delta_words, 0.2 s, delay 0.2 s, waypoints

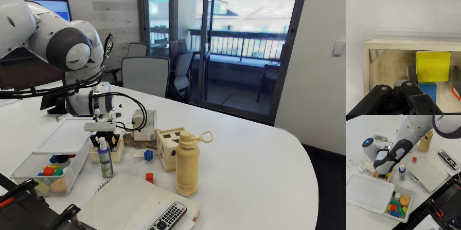R -326 610 840, -1 98 -18, -100 -2 -4, 42. Camera 648, 0 44 90, 100 1 0

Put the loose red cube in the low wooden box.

R right 40 up 60 near 30 tipaway 0 close 1
